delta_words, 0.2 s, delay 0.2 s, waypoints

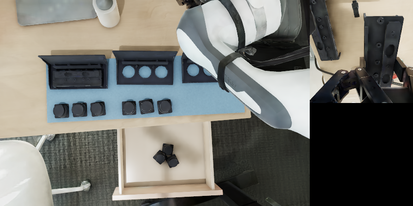R 145 672 321, 1 98 21, -100 1 1, 49. Camera 793, 4 100 7, 100 -4 0

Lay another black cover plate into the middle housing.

R left 8 up 30 near 27 tipnear 2 ccw 5 close 40
